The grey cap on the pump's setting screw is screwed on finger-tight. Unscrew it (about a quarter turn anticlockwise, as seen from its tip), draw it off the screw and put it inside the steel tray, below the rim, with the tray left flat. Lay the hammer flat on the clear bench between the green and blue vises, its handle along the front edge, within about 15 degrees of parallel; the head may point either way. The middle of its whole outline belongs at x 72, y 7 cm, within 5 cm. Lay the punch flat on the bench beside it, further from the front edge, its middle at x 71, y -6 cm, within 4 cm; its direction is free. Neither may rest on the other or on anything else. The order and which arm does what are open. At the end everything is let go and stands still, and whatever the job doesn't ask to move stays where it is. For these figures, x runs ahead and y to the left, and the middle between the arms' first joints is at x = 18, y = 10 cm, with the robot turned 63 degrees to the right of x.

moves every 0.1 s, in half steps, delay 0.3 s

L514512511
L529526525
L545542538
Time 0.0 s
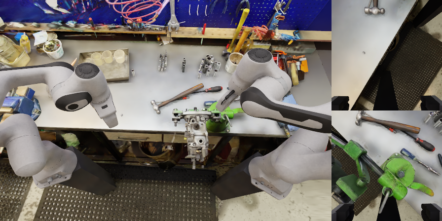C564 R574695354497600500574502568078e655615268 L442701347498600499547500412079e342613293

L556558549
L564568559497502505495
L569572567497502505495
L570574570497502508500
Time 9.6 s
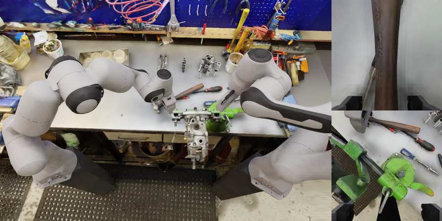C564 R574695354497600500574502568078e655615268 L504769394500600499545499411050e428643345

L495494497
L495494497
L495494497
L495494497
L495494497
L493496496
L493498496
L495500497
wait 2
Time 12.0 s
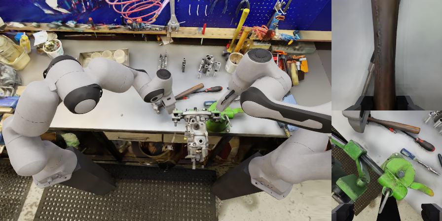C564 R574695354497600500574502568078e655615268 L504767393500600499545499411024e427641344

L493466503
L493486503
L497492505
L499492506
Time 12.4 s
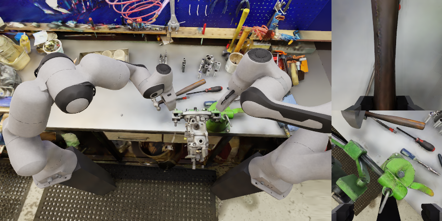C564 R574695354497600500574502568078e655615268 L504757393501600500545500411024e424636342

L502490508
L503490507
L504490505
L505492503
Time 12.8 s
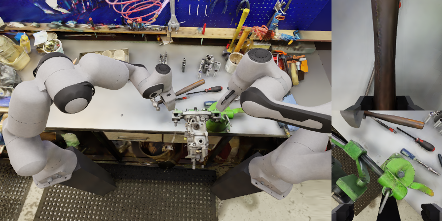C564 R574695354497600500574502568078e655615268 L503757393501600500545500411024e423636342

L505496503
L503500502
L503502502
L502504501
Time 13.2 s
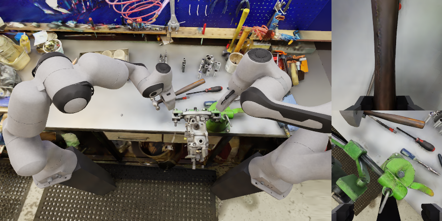C564 R574695354497600500574502568078e655615268 L503756394500600500544500410024e423635342

L502504501
L479504499497502501490
L457504497
L428504495496506500490
L405502490496510500490
L390496488495512497490
L385490484496514495490
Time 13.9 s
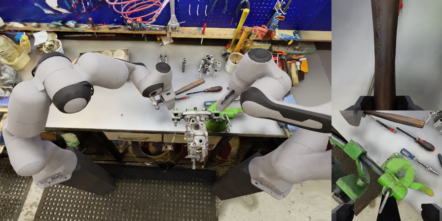C564 R574695354497600500574502568078e655615268 L502756394499600500545500410024e422634342

L386488483494514494490
L388486479495514492490
L390488476494514491490
L394488474494512491490
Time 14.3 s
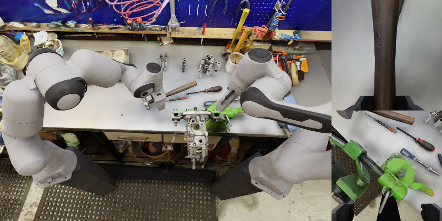C564 R574695354497600500574502568078e655615268 L488757394497600498541500409024e418630342

L395488472494512491490
L397488473494512491490
L397488473494512491490
L397488473494510491490
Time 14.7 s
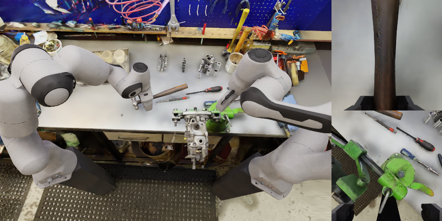C564 R574695354497600500574502568078e655615268 L473757393496600497535498406024e410625341

L398488474494510491490
L399488472494510491490
L401488473495510490490
L401488473495510490490
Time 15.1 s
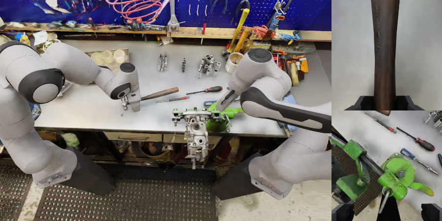C564 R574695354497600500574502568078e655615268 L458757392496600495529496404024e404621341

L400488475495510490490
L400486475496508491490
L400486475496508491490
L402486476496508491490
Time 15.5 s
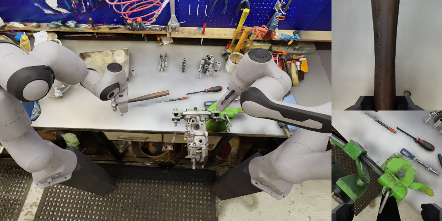C564 R574695354497600500574502568078e655615268 L443758390496600492524493403024e397617339

L401486478496510491490
L400488479498510492490
L397488480499510490490
L397488480501508491490
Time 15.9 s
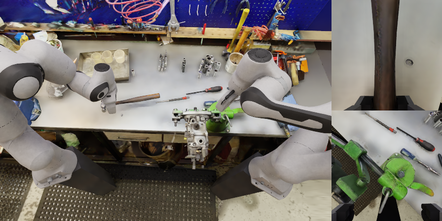C564 R574695354497600500574502568078e655615268 L429757389496599489519490402024e391614338

L397488480500508493490
L397488480500508493490
L398488481500510493490
L398488481500510493490
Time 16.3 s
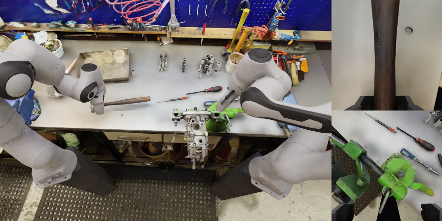C564 R574695354497600500574502568078e655615268 L414758387496599486514487402024e386612336

L398488481501512494490
L398488481501512494490
L398488481501512494490
L398488481500512496490
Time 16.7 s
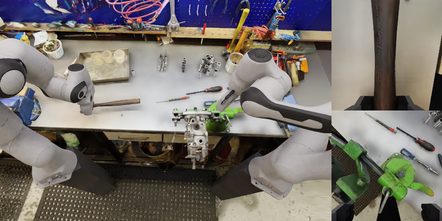C564 R574695354497600500574502568078e655615268 L400757386497599484510484402024e381611334

L398488481500514496490
L400488479500514496490
L402488479500512496490
L405490478500512496490
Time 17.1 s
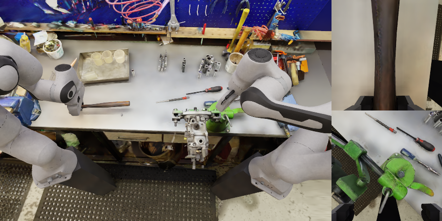C564 R574695354497600500574502568078e655615268 L385757385496598482505482402024e376610333

L416496480503512495490
L425504481505510496490
L453504485505508496490
L471518486511506497490
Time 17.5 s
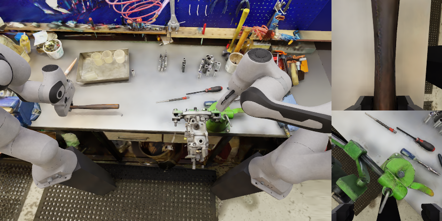C564 R574695354497600500574502568078e655615268 L370757384495598481500481402024e371610332

L483530489514506497490
L486540489514506500490
L484538488510506499490
L486538489507504500490
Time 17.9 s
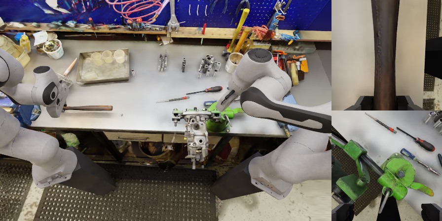C564 R574695354497600500574502568078e655615268 L363758383496599484498484401024e369610333

L486536491507504500490
L490530494
L493528493
L495528492506500499490
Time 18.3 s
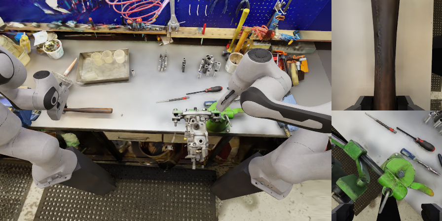C564 R574695354497600500574502568078e655615268 L362762382495599489496489401024e370611337

L494526494
L494526494
L494528491506500499490
L493524493
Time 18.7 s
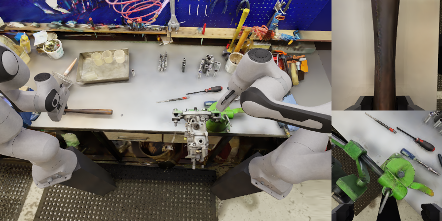C564 R574695354497600500574502568078e655615268 L362764382495599491495491401024e370613341

L493520493
L494516491
L494512494
L494510494
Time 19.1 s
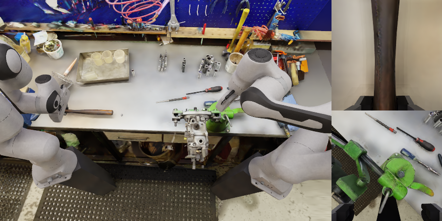C564 R574695354497600500574502568078e655615268 L362766382495600492495492400024e371614344

L494508494
L495506492
L497504493
hold
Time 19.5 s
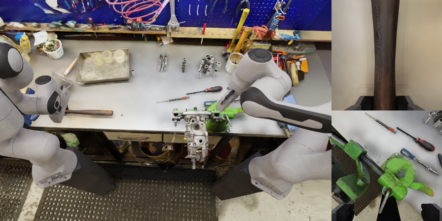C564 R574695354497600500574502568078e655615268 L361767382495600493495493400024e371615346

hold
hold
hold
L503498499500500500527
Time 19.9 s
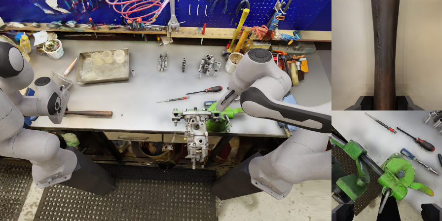C564 R574695354497600500574502568078e655615268 L361768381495600494495493400024e371616347

L503498499500500500527
L503498499500500500526
L501498498500500500506
hold
hold
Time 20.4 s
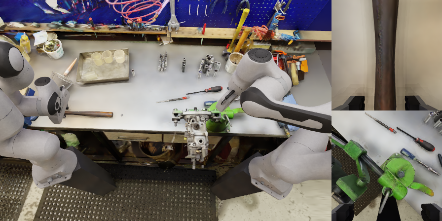C564 R574695354497600500574502568078e655615268 L361768382495600494495494400048e371616347

hold
L501476498491500499500
L501454498485500498500
L511434502482500498500
L519418512483500497500
L538428514489500498500
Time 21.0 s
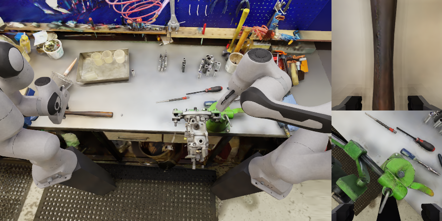C564 R574695354497600500574502568078e655615268 L361768381495600491495491401051e370615345

L553442514494498499500
L570464513499496502500
L583480514
L593488514501496503500
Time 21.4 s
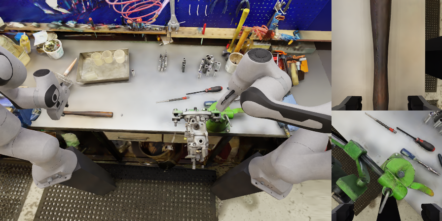C564 R574695354497600500574502568078e655615268 L364759381498599483495483402051e370610334

L597490514501494503500
L598490517501492503500
L598488521501492503500
L598490521502492501500
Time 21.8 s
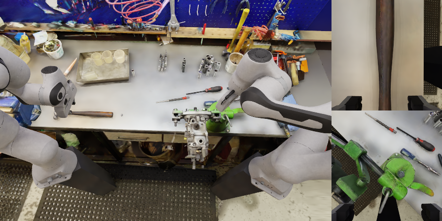C564 R574695354497600500574502568078e655615268 L376756382498599484495484401051e372609330

L597492523502492501500
L597494523501492503500
L597496523501492503500
L599500522498492503500
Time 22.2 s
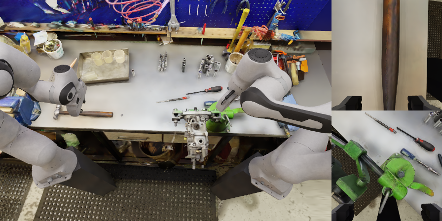C564 R574695354497600500574502568078e655615268 L391755384499599487497487401051e375609329

L599504522498492503500
L601508523498492503500
L600512525498492503500
L602512526498492503500
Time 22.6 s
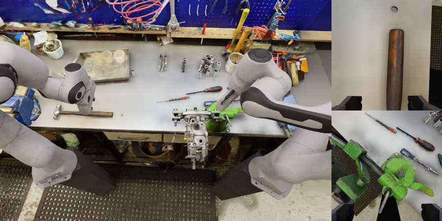C564 R574695354497600500574502568078e655615268 L406752386500599489499489401051e379609328

L602514526498492503500
L602512526498492503500
L603512524498492503500
L603512524500492504500
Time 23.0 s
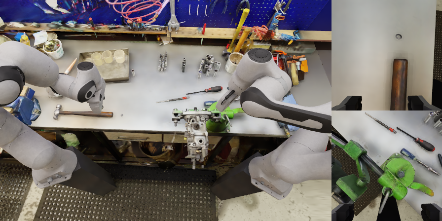C564 R574695354497600500574502568078e655615268 L420751387500600491501491400051e383610330

L604512525500492504500
L604512525500492504500
L603514527499492506500
L602514529500492507500
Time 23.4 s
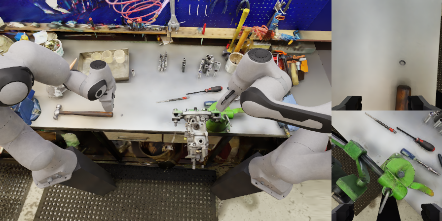C564 R574695354497600500574502568078e655615268 L435750389501600493503493400051e389612332

L601514530500494507500
L600514532503494507500
L599514531503494507500
L597514533505494508500
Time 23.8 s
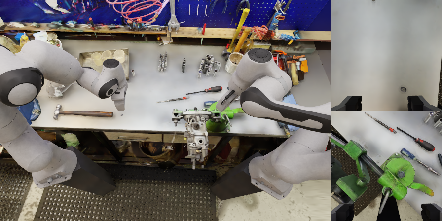C564 R574695354497600500574502568078e655615268 L450749390502600493506493400051e394614335

L597514533504496509500
L599514534504496509500
L601514535504496509500
L600514537506494509500
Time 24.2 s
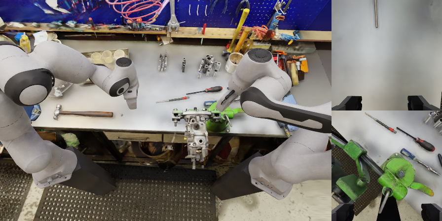C564 R574695354497600500574502568078e655615268 L464748392503600494508494401051e400618337

L600516537506494509500
L600516537506494509500
L597516537506494509500
L569516536506496509500
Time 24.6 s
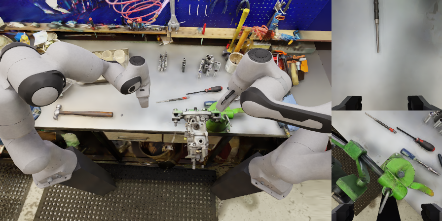C564 R574695354497600500574502568078e655615268 L479747394504600495510495401051e407622339

L562516537506496509500
L553516536508496510500
L550514536508496510500
L543514534508496510500
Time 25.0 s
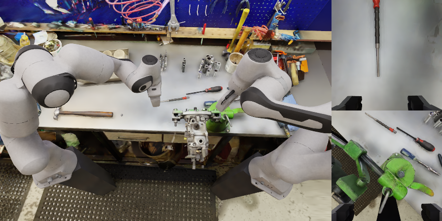C564 R574695354497600500574502568078e655615268 L493747395504600496512495401051e413626341

L536514532508496510500
L529514532508496510500
L525514532508496510500
L520514532508496510500
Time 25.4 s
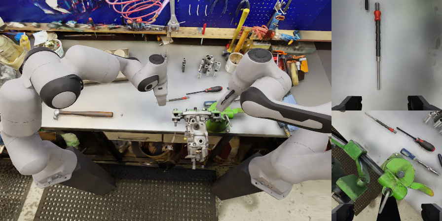C564 R574695354497600500574502568078e655615268 L500747396504600497513496401051e417630342

L519514531508496510500
L519514531508498510500
L519514531508498510500
L514514530508498510500
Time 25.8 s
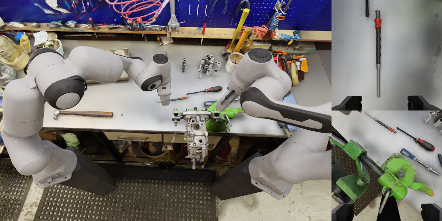C564 R574695354497600500574502568078e655615268 L504747396504600497513496401051e419632343

L507514530507496511500
L501514529507496511500
L499514528508496510500
L499514528508498510500
